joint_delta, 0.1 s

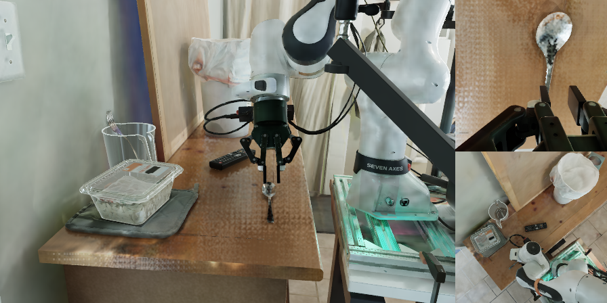R joints 43 -25 -17 -171 35 148 -96, 265 216 56, -8 41 -91, -99 -9 5, 24. Camera 215 1003 356, 17 -94 -29, -98 -18 0

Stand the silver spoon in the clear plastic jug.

R502510498502506513496499
